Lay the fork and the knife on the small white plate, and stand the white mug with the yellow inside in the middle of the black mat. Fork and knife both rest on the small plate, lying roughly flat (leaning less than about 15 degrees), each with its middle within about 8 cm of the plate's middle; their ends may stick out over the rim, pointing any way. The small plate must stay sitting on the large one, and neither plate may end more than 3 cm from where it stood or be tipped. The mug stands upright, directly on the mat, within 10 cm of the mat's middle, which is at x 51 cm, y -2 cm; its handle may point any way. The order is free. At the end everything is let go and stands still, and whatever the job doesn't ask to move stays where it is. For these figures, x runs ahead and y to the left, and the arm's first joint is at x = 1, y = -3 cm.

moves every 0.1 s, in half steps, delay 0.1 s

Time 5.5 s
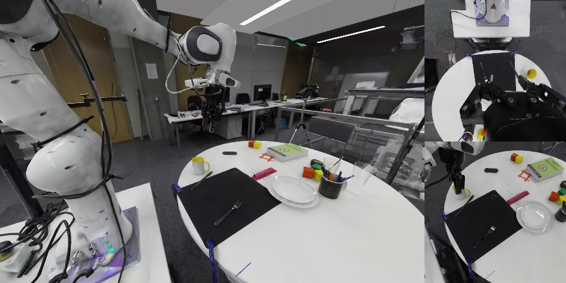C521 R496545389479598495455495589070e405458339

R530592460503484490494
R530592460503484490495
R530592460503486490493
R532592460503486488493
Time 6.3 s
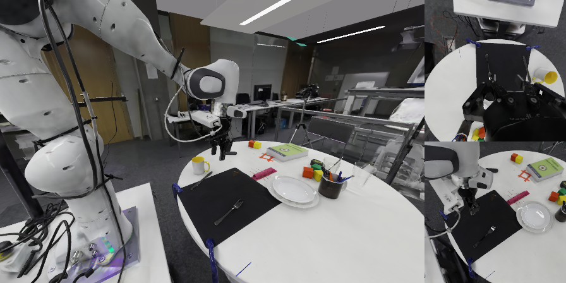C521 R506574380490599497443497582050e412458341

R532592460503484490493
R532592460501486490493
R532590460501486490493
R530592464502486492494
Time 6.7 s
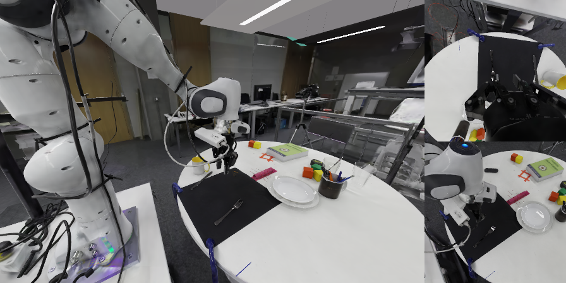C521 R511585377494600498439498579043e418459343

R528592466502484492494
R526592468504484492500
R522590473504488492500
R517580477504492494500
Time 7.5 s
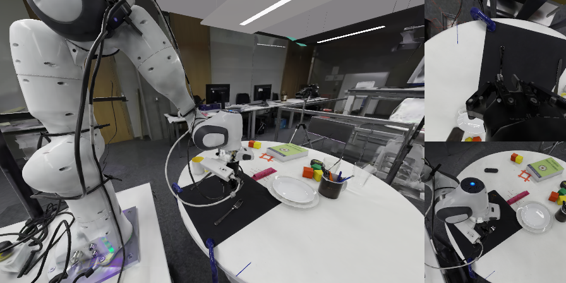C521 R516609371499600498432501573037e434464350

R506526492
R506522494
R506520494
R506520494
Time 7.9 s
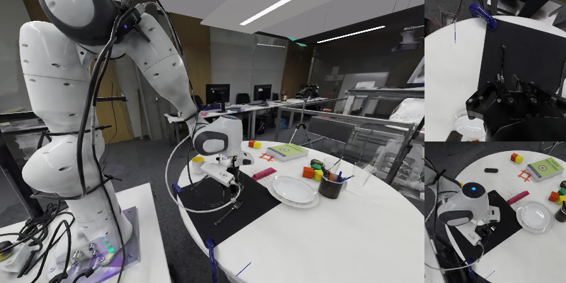C521 R516613371499600498431501573037e437465351

R506520496
R506516496
R506510496
R506504498
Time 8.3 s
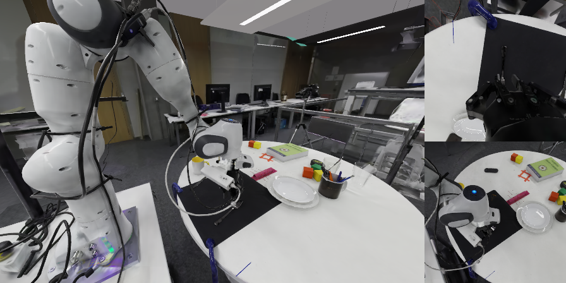C521 R516615370499600498431501573037e439466352

R506500498
R506498498
R504498498
hold
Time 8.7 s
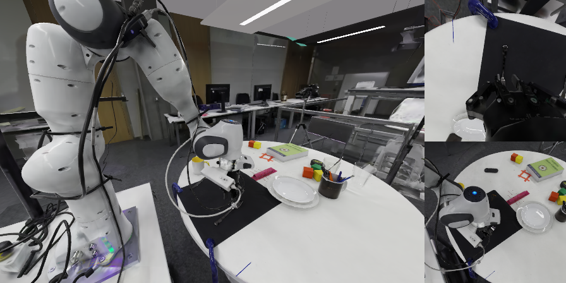C521 R517615370500600499431500573037e439466352

hold
hold
hold
hold
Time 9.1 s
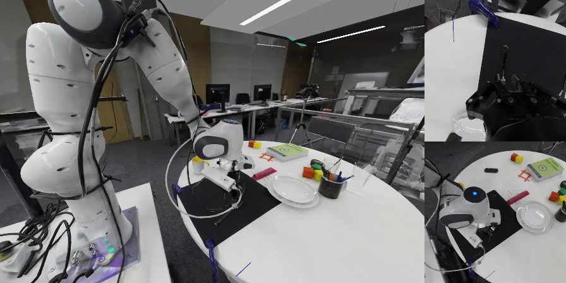C521 R517615370500600500431500572037e440467352

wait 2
R500520502
R500540504
R498558504
R498568504
R500568502
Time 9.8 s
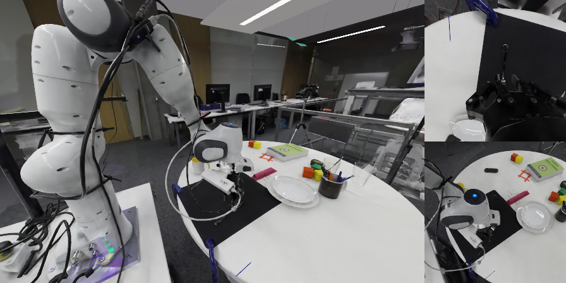C521 R516622371500600500431500573037e444469354

R502562500
R506550500
R506540500
R506530502
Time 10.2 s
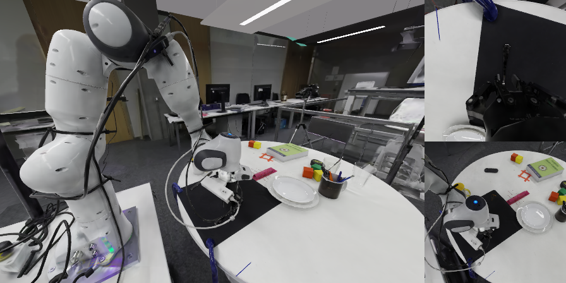C521 R516629371500600500431500573037e449473356

R506522502
R504514502
R504508502
R502504500
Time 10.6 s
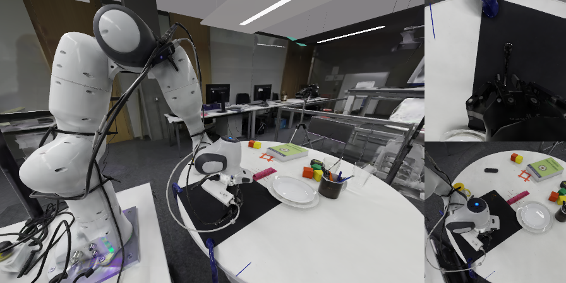C521 R516631371500600499431500573037e451474356

hold
R502502500500500500464
R502502500500500500464
R502502500500500500467
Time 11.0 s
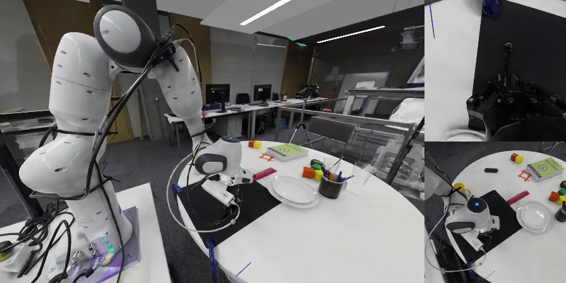C521 R517631371500600500431500573019e452474356

R500502500500500500477
R500502500500500500487
R500500500500500500495
R500500500500500500495
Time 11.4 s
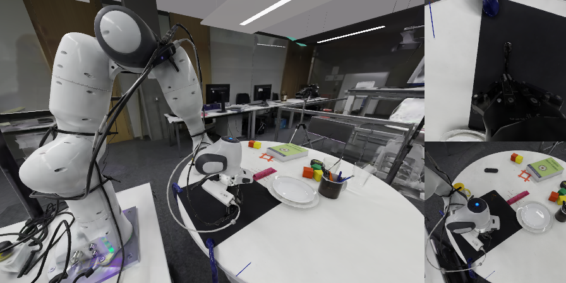C521 R517631371500600500431500573005e451474356

R500500500500500500495
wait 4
R500488500
R500474500
R500454500
R498436500
R492424498
R488420495
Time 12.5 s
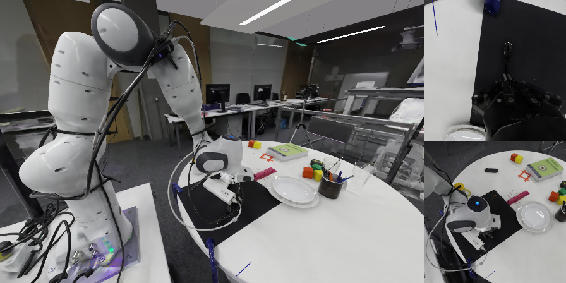C521 R519628372501600501431501573005e450473356

R484436493
R479454491
R475472491
R473482492
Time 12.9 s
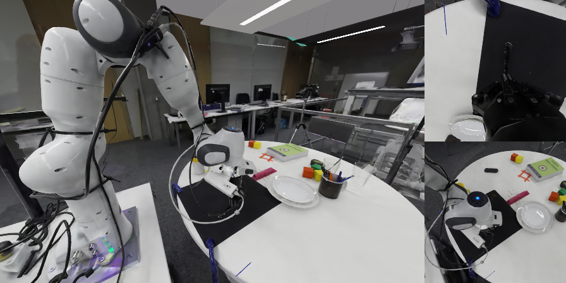C521 R519621371501600501431500572005e445470354

R478484493
R486488499
R492490500
R498496502
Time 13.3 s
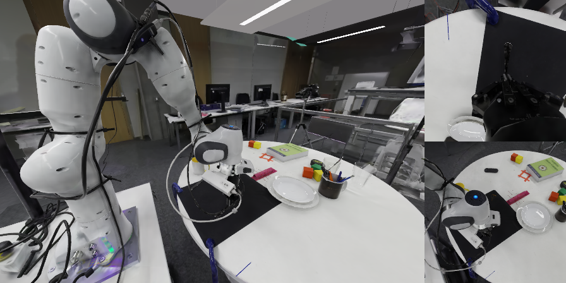C521 R516620371500600500431500572005e443468353

hold
R504502500
R504504500
R504504500
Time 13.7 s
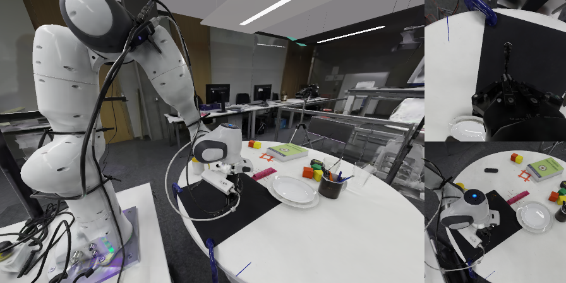C521 R516619371500600500431500572005e442468353

R504504500
R504504500
R504504500
R504504500
R504504500
R531494510500488498495
R559486519500478496495
R557488519500480498495
R568488524500474498495
R576490528500468498495
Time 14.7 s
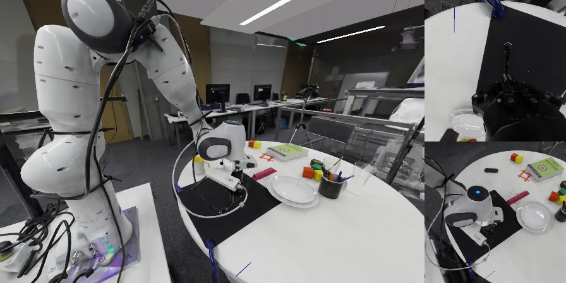C521 R524616373503600499425503566005e444469354

R588488531500462498495
R570494524500470500495
R576498524500470500495
R580500525500466500495
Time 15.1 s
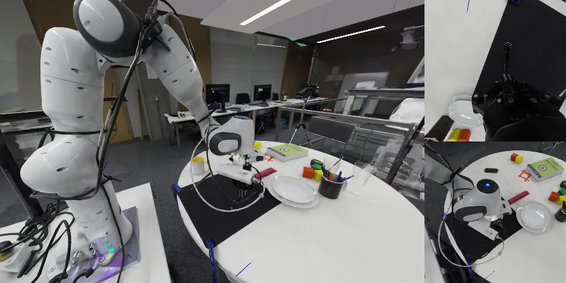C521 R535613377505600499417505555005e447471355

R592498531500462498495
R600502534500460498495
R604504536500458498495
R604508538500458498495
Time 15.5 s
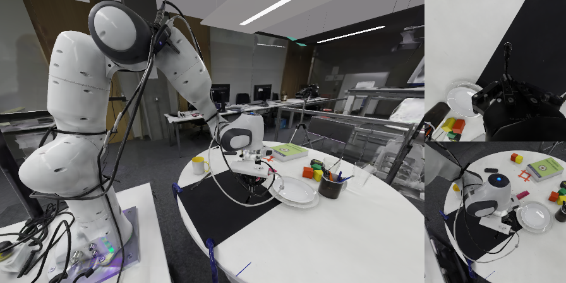C521 R546611381507600499409507541005e452475356

R578512527500468500495
R578516529500470500495
R582518531500466500495
R594516536502462498495
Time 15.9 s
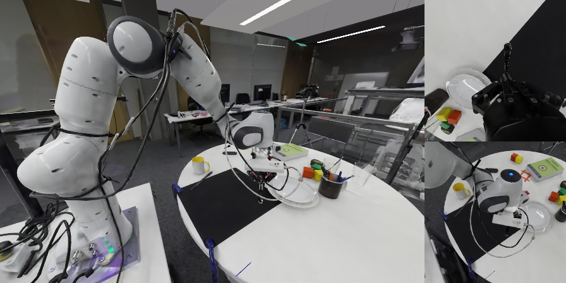C521 R557610384509600499404509528005e458480357

R574516530502470500495
R578518529502470500495
R584520531502466500495
R594518538502462498495
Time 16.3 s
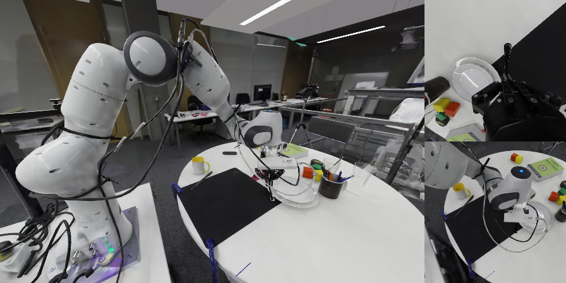C521 R568610388510599499401510514005e464486358

R576520532502470498495
R578522533502468500495
R584522535502466500495
R596520538502462498495
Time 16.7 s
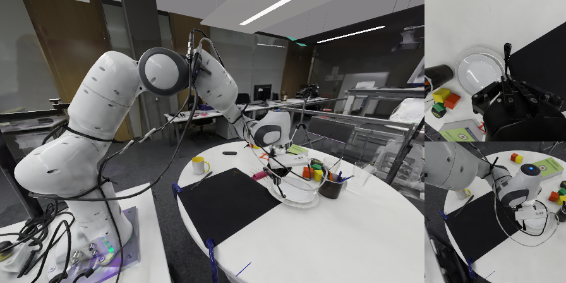C521 R578610392512599500401512499005e470493359

R578520531504470500495
R580528531504468500495
R584532535504464498495
R588534537504462498495
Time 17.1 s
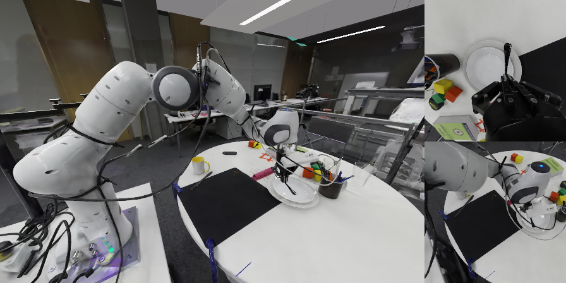C521 R590611396514599501403514482005e476504360

R578548533504470498495
R566558528504478500495
R553562523504484500495
R541554520506486500495
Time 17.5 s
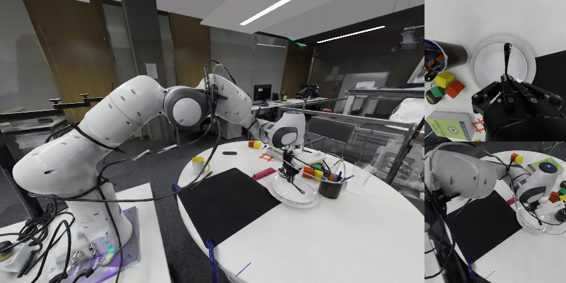C521 R598615398514599501404514474005e480514361

R531548516506490500495
R521542515506492502495
R515536513504492502495
R513534511504492502495
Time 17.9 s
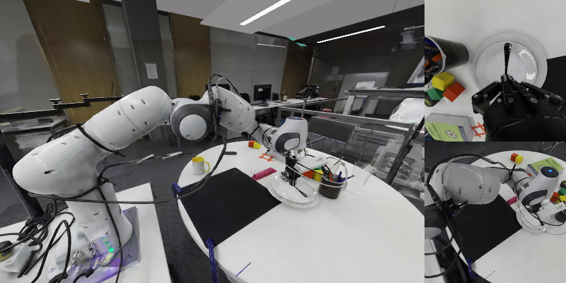C521 R601620399515599502405515473005e482522361

R509534512504494502495
R507534512504494502495
R505536512504494502495
R503530512504494502495
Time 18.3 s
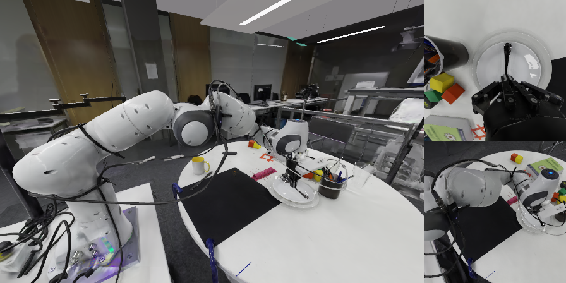C521 R602623399515599502405515473005e483526361

R503526512504494502495
R501520512504494502495
R501518512504492502495
R499516510504492502495
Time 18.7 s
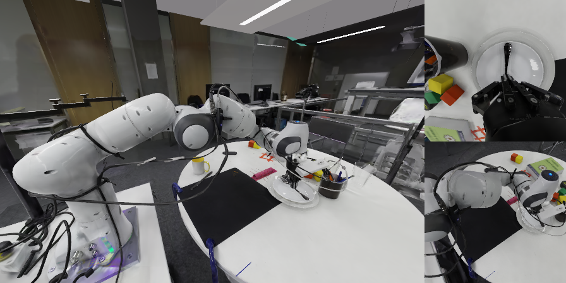C521 R603624400515599502405515472005e483528362

R497516510504494502495
R498516508504496502495
R500512504
R502506502
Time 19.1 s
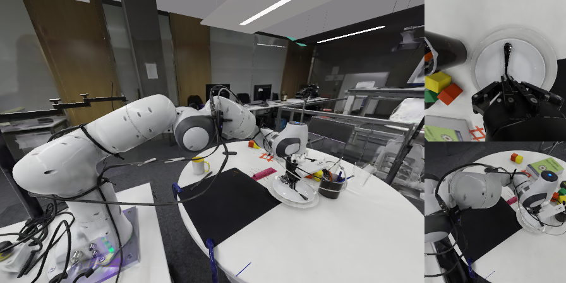C521 R602626401514599503406515470005e483529362

hold
hold
hold
hold
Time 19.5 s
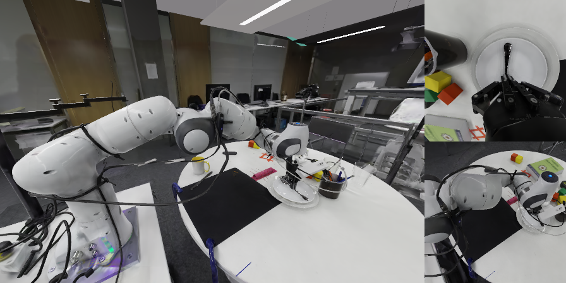C521 R603626401515599504406515470005e484530361

hold
hold
R496502500
hold
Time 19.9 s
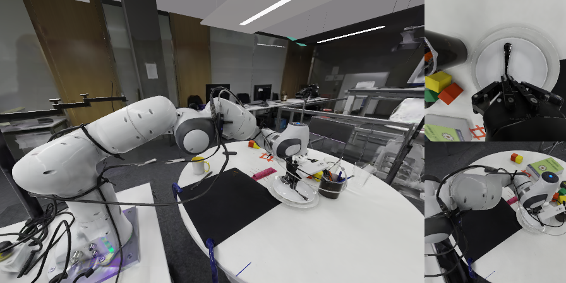C521 R603626401514599505406515471005e484530361

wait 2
R496502498500500500529
R496500498500500500529
R496498498500500500527
R500494500500498500518
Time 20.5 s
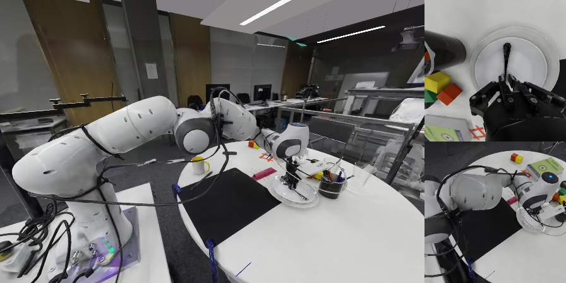C521 R602626401514599505405514471031e484530361

R498468500500498500508
R496444500
R474412502500502500500
R450388505500506500500
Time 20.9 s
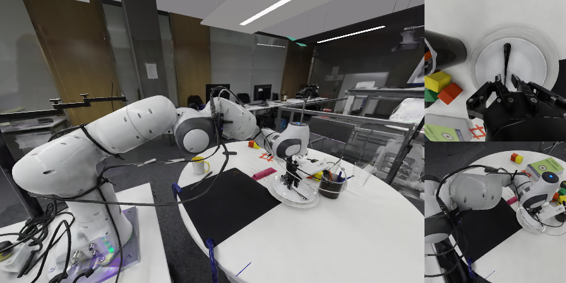C521 R603621401515599505406515470034e483524361

R418404509500512504500
R397428512500520504500
R383456513498526504500
R404476508498522502500
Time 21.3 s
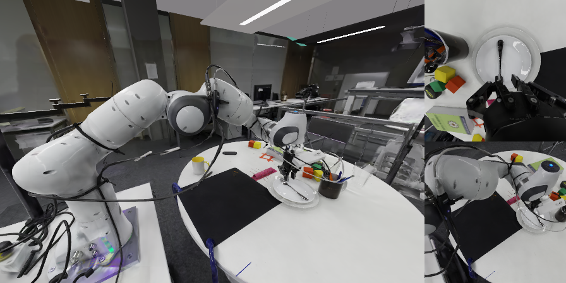C521 R594613403512599505404513475034e479512361

R404484508498522500500
R404486506498522498500
R396486508498526498500
R418482505498520498500
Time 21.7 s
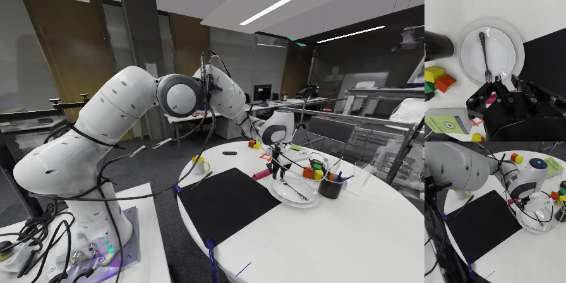C521 R579614407509600503402510484034e474500362

R416478505498522496500
R414478507500524496500
R404480510500526496500
R424478506500520496500
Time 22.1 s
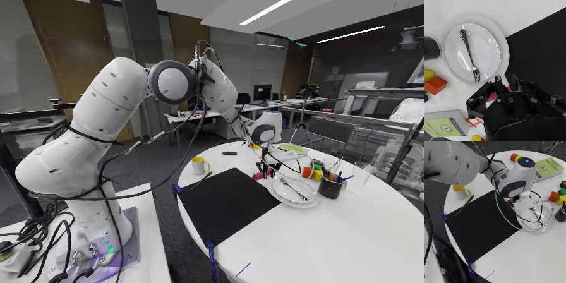C521 R569614408508600503401508492034e469494363

R422478507500522496500
R418478509500524496500
R409480511500526496500
R428478510500520494500
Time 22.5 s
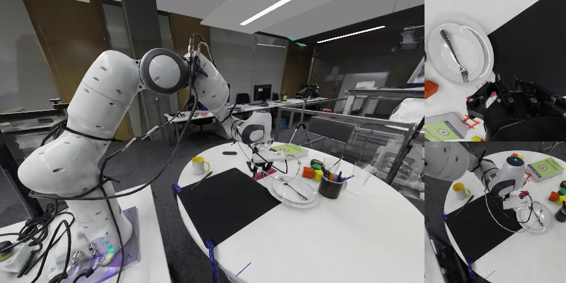C521 R557615410506600501400506500034e464488364

R427476512500520494500
R423476513502522494500
R413478513502526496500
R430478510502520494500
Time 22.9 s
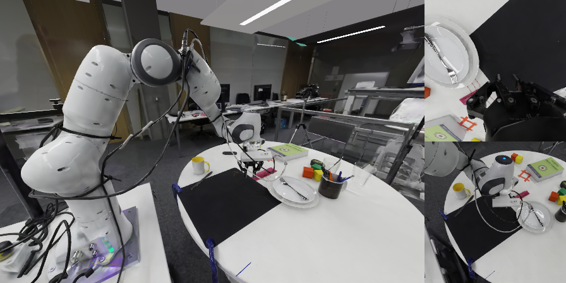C521 R544616413504600500401504510034e458483365

R428476510502520494500
R425476512502522494500
R415478515502526496500
R435478514502520494500
